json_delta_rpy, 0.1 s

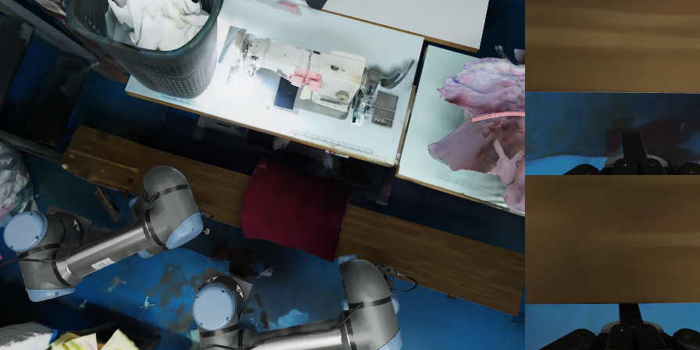R 277 -829 392, 33 2 -94, 6 -100 0, 0. L 205 -82 412, 25 -11 -96, 9 -99 14, 0. Camera 170 -370 2155, 19 7 -98, 36 -93 0

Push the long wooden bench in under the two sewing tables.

{"right": {"position": {"x": 0.9, "y": -0.1, "z": 0.4}}}
